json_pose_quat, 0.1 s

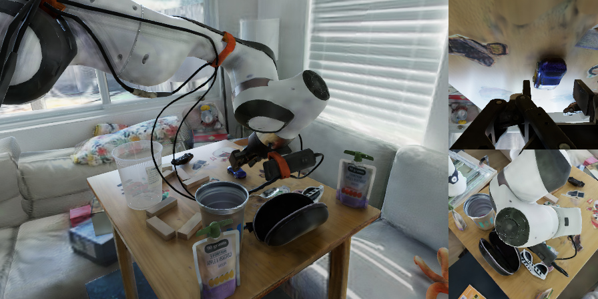R 684 45 41, 13 66 -74, -98 21 2, 51. Camera 128 -458 398, 64 66 -38, 71 -70 -3
{"arm": {"position": [0.684, 0.045, 0.041], "rotation": [0.276, -0.582, 0.729, 0.232], "gripper": 0.051}}

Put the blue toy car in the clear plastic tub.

{"arm": {"position": [0.683, 0.050, 0.028], "rotation": [0.280, -0.577, 0.735, 0.221]}}
